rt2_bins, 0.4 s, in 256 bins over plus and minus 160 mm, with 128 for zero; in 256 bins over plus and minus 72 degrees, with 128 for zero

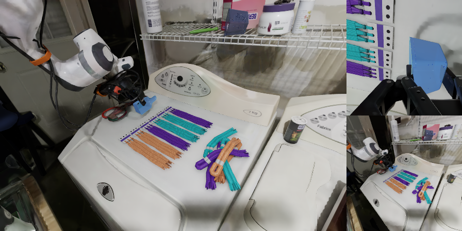R 589 104 57, 38 -15 -91, -11 97 -21, 44. Camera 194 -488 446, 59 58 -57, 66 -75 -8

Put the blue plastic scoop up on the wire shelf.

0 132 128 165 128 128 128 242
